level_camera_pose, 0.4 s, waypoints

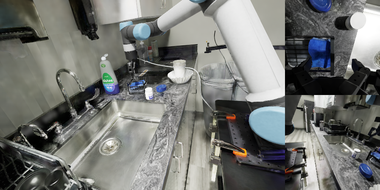R -91 288 847, 0 100 0, -20 0 -98, 85. Camera 574, -7 46 89, 99 15 0
R477572462500600500480500402085

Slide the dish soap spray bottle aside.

R468574467480598509472503404085
